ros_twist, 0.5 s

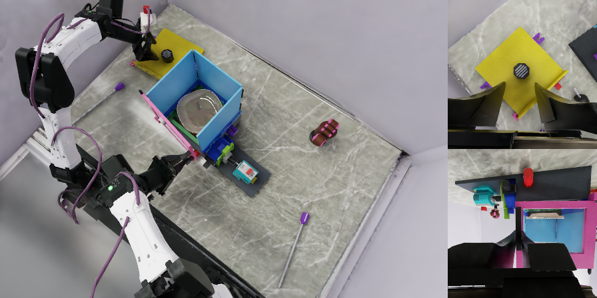R 250 36 168, 68 -15 -72, 21 98 0, 12. L 533 406 87, 57 -52 -64, -67 -74 0, 70. Camera 201 -149 883, 20 15 -97, 58 -81 0

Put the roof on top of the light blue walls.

right_twist: {linear: {x: 0.000, y: 0.000, z: 0.000}, angular: {x: 0.00, y: 0.00, z: 0.00}}
right_gripper: {position: 0.000}
left_twist: {linear: {x: 0.019, y: -0.023, z: -0.035}, angular: {x: 0.01, y: 0.01, z: 0.00}}
left_gripper: {position: 0.070}
